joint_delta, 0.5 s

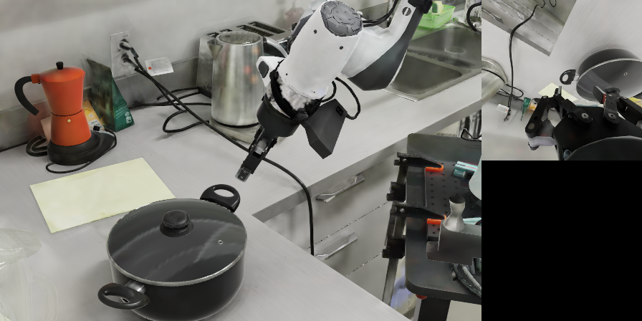R joints 24 7 -3 -143 -68 161 89, 488 186 198, 44 -15 -89, 10 99 -11, 75. Camera 276 1111 751, 21 -84 -50, -97 -24 0

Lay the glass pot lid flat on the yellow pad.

R525562523593506506528499
